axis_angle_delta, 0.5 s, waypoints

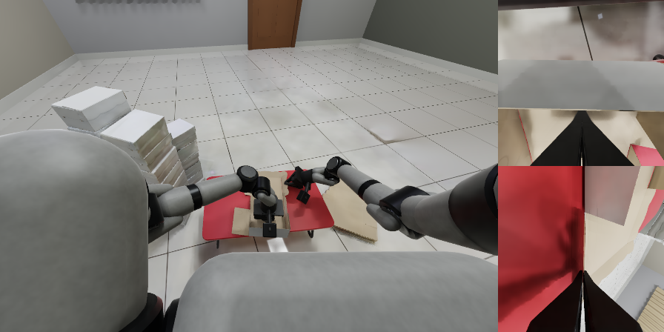R 559 -116 23, 29 67 -69, 4 71 71, 1. L 382 -13 14, -6 -1 -100, 5 100 -1, 0. Base. Camera 63 60 633, 70 -1 -71, -1 -100 0

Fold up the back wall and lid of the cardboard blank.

right position: -0.4 0.3 2.3; rotation: -0.02 -1.00 0.02 9.5; gripper: 0.0
left position: 0.1 0.3 0.0; rotation: 0.89 -0.19 0.41 0.4
base: 0.0 0.0 0.0
